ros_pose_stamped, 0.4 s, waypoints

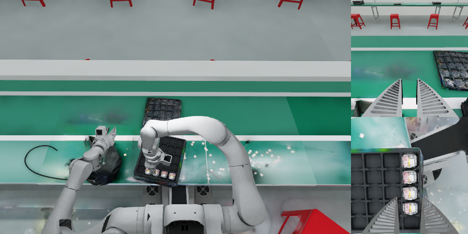R 305 135 166, 0 0 -100, -97 23 0, 48. L 545 414 194, 82 -1 -58, -1 -100 0, 30. Camera -94 34 1341, 54 -1 -84, -1 -100 1
right_pose: {position: {x: 0.3048, y: 0.1354, z: 0.1664}, orientation: {x: 0.619, y: -0.785, z: 0.002, w: 0.000}}
right_gripper: {position: 0.0480}
left_pose: {position: {x: 0.5445, y: 0.4138, z: 0.1944}, orientation: {x: 0.888, y: -0.003, z: 0.460, w: 0.002}}
left_gripper: {position: 0.0304}

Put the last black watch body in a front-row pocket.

right_pose: {position: {x: 0.3048, y: 0.1355, z: 0.1664}, orientation: {x: 0.619, y: -0.785, z: 0.002, w: 0.000}}
right_gripper: {position: 0.0472}
left_pose: {position: {x: 0.5446, y: 0.4138, z: 0.1946}, orientation: {x: 0.888, y: -0.003, z: 0.460, w: 0.002}}
left_gripper: {position: 0.0309}
